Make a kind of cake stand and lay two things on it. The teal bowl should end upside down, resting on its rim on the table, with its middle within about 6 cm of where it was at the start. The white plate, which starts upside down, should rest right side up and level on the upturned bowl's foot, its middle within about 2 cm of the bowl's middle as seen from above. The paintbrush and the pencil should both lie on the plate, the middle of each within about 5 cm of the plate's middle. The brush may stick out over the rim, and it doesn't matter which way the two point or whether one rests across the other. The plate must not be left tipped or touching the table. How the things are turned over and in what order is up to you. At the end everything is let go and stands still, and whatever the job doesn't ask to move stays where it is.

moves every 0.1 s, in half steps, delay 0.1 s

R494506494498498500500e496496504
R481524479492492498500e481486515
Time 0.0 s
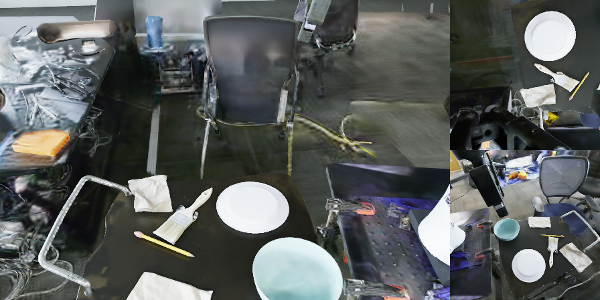C535 R533549412481597516493515401087e652478349

R458550454482482495500e456472530
R434582426470470492500e428456546
R417612406462462492500e393444561
R407638391456460490500e358438567
R410658383455460488500e328440565
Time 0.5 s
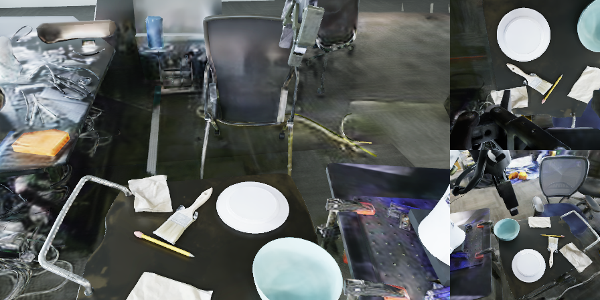C535 R525561399484599499507500400087e643473354

R420674384457462488500e301448556
R434688390463466486500e282462541
R451698403469470486500e269480522
R472702420479476485500e266500500
R491702445489480485500e271520478
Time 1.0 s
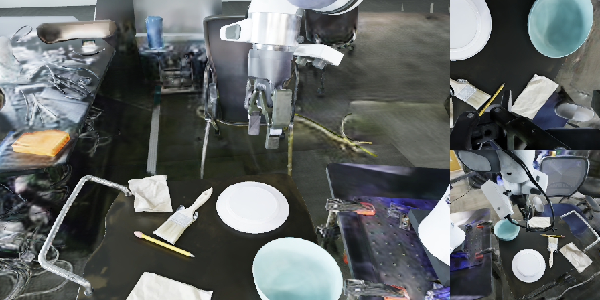C535 R514593374495595469527472408087e611465362

R508694468499482486500e284536461
R519678487505484488500e304550452
R526658505511486489500e331558441
R527634521516488491500e359558437
R522602531516490495500e391554444
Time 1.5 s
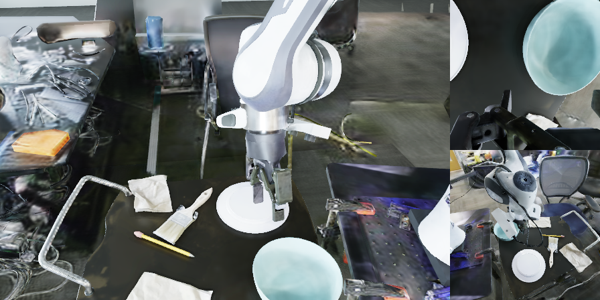C535 R520626366508594467532466411087e578470357

R510568531512492499500e426540458
R499536524508494500500e459524476
R489514517504498504500
R483502511
R484496507502500506500
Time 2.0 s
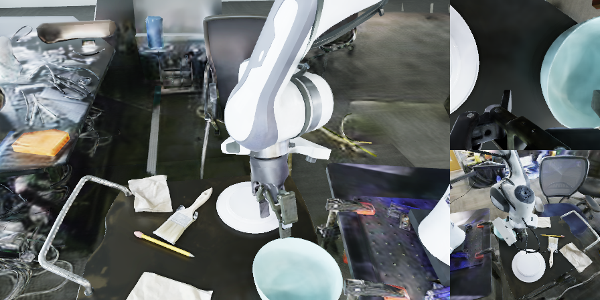C535 R524638369513595473534470411087e565477350

R488496507
R488496507
R492498506
R494498502
hold
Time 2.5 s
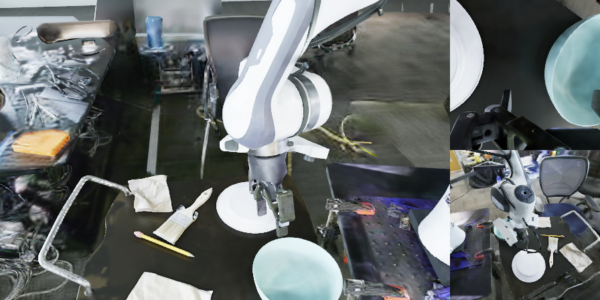C535 R522638370511596473534471411087e565477350

hold
hold
hold
hold
hold
R506516494500500500480
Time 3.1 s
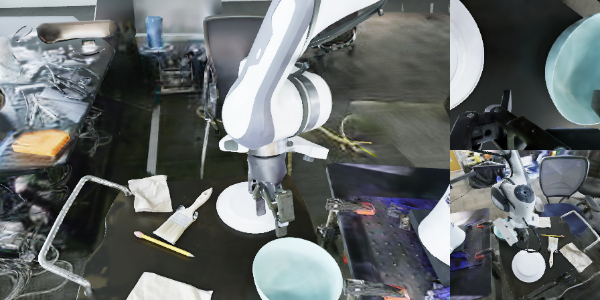C535 R522637370510596474535472411087e565477350

R511532489500500500480
R515556483500498498465
R519576479500498498475
R519590479502498496472
R513596483502498496482
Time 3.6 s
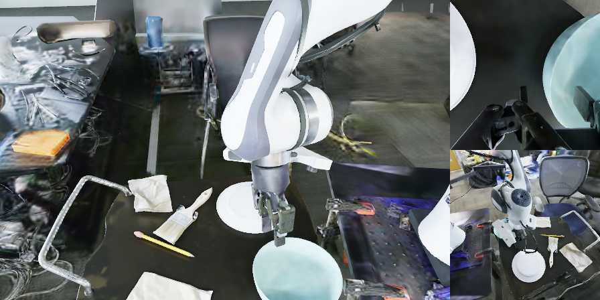C535 R524643367509596473535472411051e561480348

R507582488500498496489
R502566492
R498544496
R494526500
R494512498498500502464
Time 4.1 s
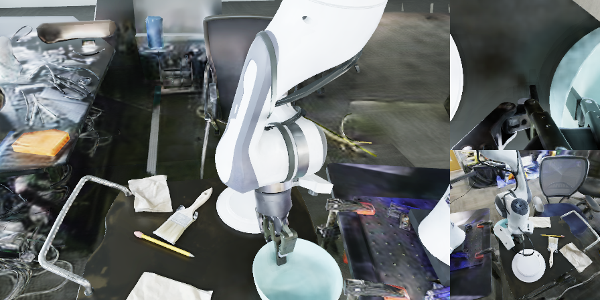C535 R526655365511596474535472411035e551488345

R494506498498500502464
R496504496498500502467
R498504496498502500477
R498504498498502500487
R498504498500502500488
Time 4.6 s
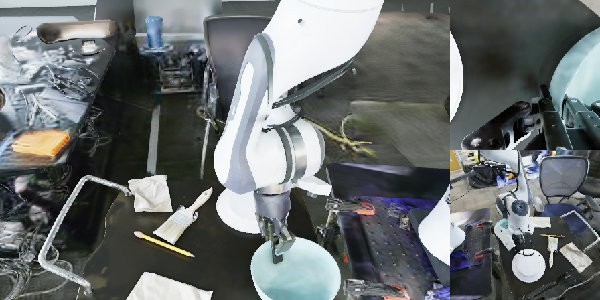C535 R525656365511596474535472411011e550489345

R498504498500500500488
R498504498500500500488
R498504498
R498504498
R498504498
R498504498
R498474506514508505490
R497442516530516510490
R497416522541522512490
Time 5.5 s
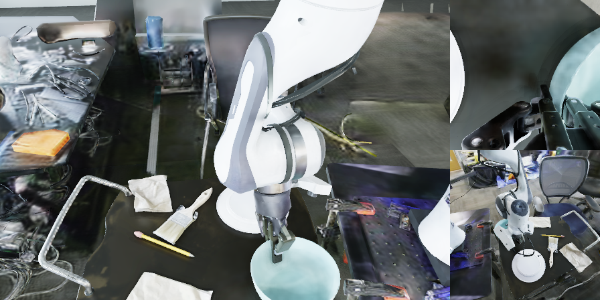C535 R525655366509597476535474410011e552488345

R503398518547526514490
R511398511549526513490
R518406503547526512490
R522416497545526512491
R526426493543526512491
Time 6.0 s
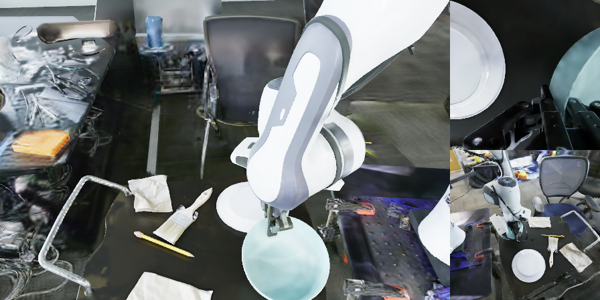C535 R522641372500600508523508403009e565480336

R526436493546526510491e620510338
R524440497550526509491e636546303
R520444505558528507491e652586274
R513442513566528505491e671626258
R505440518572528506491e682660265
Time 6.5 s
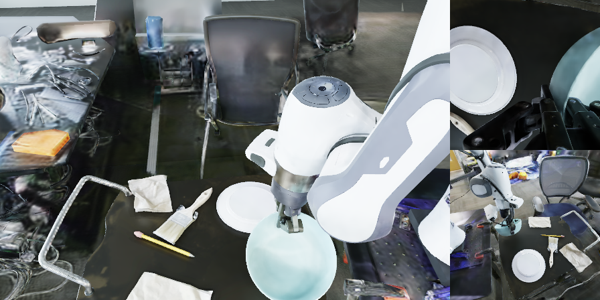C535 R527632369499596529510529405009e583481314

R497436524576526506491
R491436528576524506491
R488436529574526506491
R487436523570526504491
R489438515568526502491
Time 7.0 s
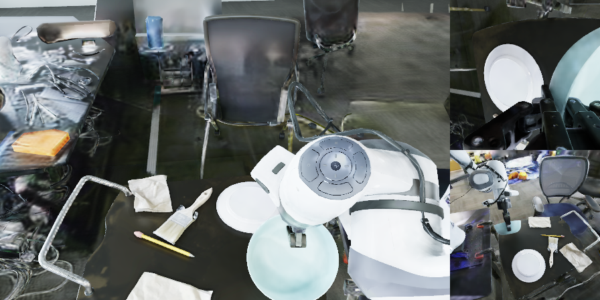C535 R530625368506579561498562421009e609505284

R490440507566526499491
R492444500564526497491
R492448496564526495491
R492450492564526495491
R491452488564524493491
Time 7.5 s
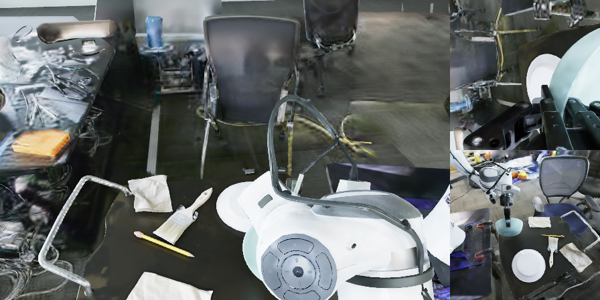C535 R530619367519553582493584447009e616527276

R489454485565524491491
R487460483565526489491
R485466479565526489491
R481472477565524487491e400574499
R479476475565524487491e388564506
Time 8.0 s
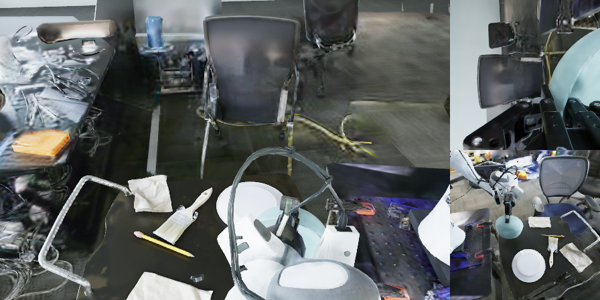C535 R530615363535522591498597477009e609544273

R476484469563522485491
R474490465561522485491
R470496460561522483491e368570535
R468500462561518483491e367572545
R472498468549512488491
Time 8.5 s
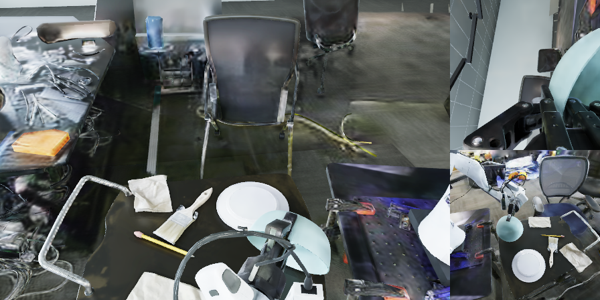C535 R529617359548488587512599507009e590556276

R471498472538508494491
R475494473532504498491e424518534
R481490473528502499491e432502531
R485492477522498503491
R489494481516498507491
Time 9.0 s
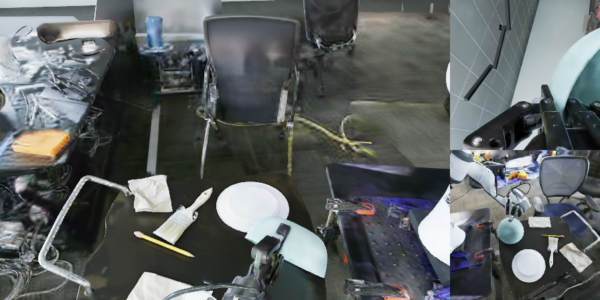C535 R526621356552470580522595522009e576563282

R491498486512496509491e451470520
R493502486512496509491e449466519
R493506488509496511491
R495508490505498512491
R494508492503498512491
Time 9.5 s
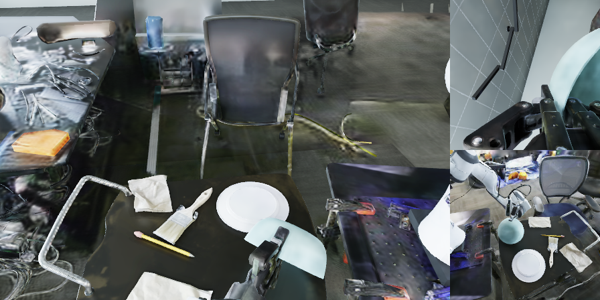C535 R526622355551465578524594526009e570563284

R494508492503496512491e465470514
R494508492503494510491e469472512
R496506492503494512491
R496506494501496512491
R496506494501496512491
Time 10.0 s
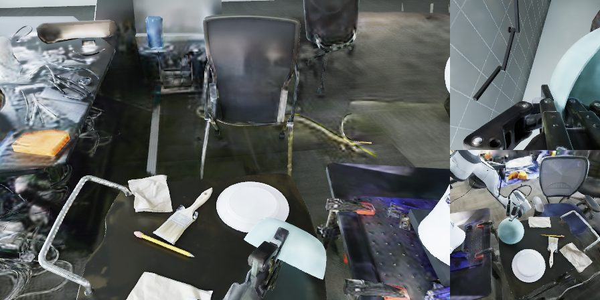C535 R525622355552464578524593527009e567561285

R496506494501496512491
R496506494501496512491
R496506494501494512491
R496506494501494512491
R491502484499494514514
R483500475495496518512
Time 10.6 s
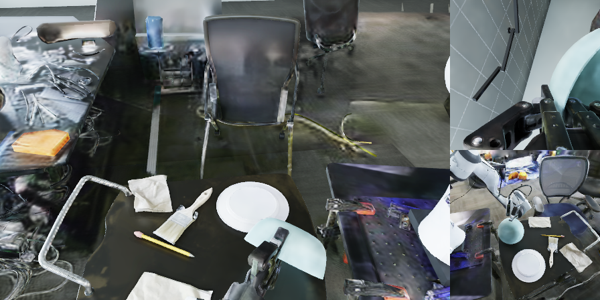C535 R525622355552464578524593527009e567560286

R479506471483496525529
R482506467472498533521e476402503
R485506471464500538530e480378501
R493504476460502542525
R501508480458506542528
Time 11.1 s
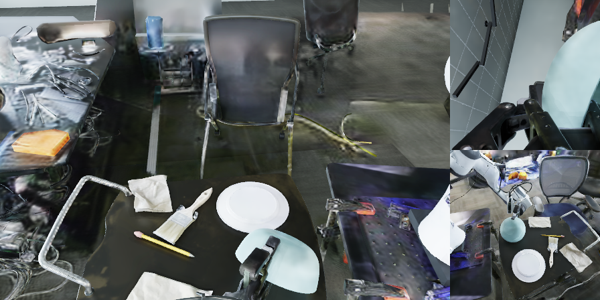C535 R521628352552483584514598512041e566554285

R509512484458506540518
R513518489458506540520
R514522491460506540512
R514526491460506538520
R516528491460506538511
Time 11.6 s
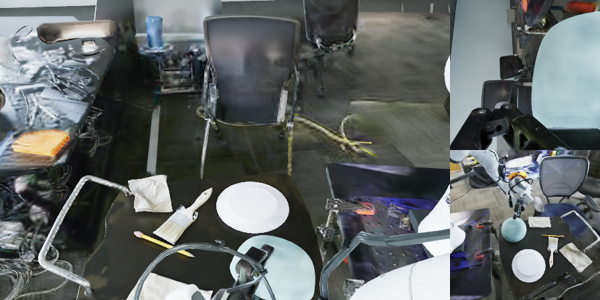C535 R518636349553520583493598481074e565537286

R513530485462506536512
R511532481464506534505
R507528474470506531500
R504524470475506525500
R502514466483506519500
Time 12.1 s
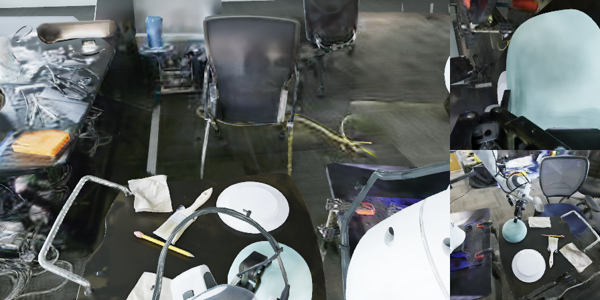C535 R516647346547550573476587456087e566526287

R498506462487506515500
R496496462493506510500
R492488462498506508500
R486482457500506506500
R480480453502508504500
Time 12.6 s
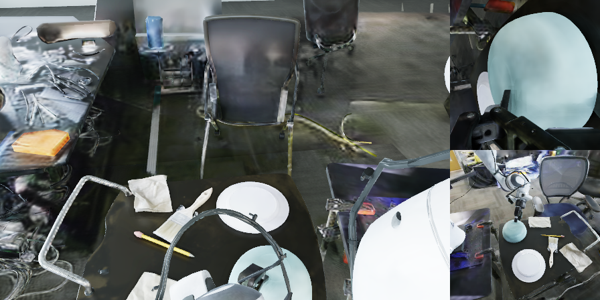C535 R513650339543559568471581449087e567523288

R480456451498508508489
R480436451491510512489
R488396463479510517468
R495362474469510524477
R507340482461510528460e580308574
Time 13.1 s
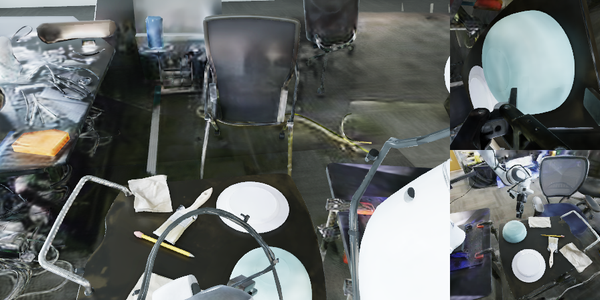C535 R506644331539566564466575444069e568517290

R525334487455508528466e595294601
R543380490463506516475
R552432493476504507485
R548474498488502499495
R534492506
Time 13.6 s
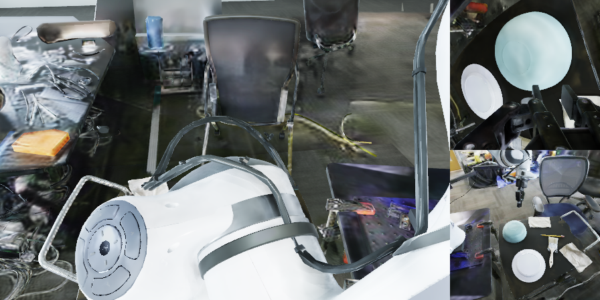C535 R505622328531583547454556431029e578493300

R523496511
R518494509
R512492507
R508490504
R502488502
